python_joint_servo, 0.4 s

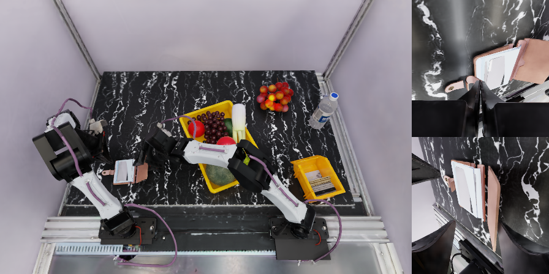R joints 64 136 106 -13 -6 71, 229 272 63, 22 70 -68, 1 -70 -71, 54. L joints 33 113 76 -65 24 31, 258 413 44, 6 -45 -89, 7 -89 45, 0. Camera -172 14 963, 50 1 -86, 0 -100 -1
right.servo_j([1.112, 2.379, 1.842, -0.220, -0.111, 1.240])
right.gripper.move(0.054)
left.servo_j([0.570, 1.969, 1.325, -1.143, 0.420, 0.537])
left.gripper.move(0.000)

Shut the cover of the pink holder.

right.servo_j([1.110, 2.381, 1.844, -0.212, -0.111, 1.239])
right.gripper.move(0.055)
left.servo_j([0.572, 1.983, 1.323, -1.150, 0.423, 0.539])
